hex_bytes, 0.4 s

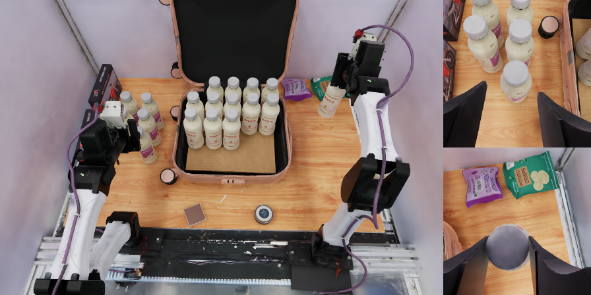R 384 666 663, 15 50 85, 99 0 -17, 40. L -302 715 484, 3 39 92, 100 1 -4, 57. Camera 961, -1 86 51, 100 2 0

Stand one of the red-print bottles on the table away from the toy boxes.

6C4A65BFB7207FD88FB9780080080080080080059C
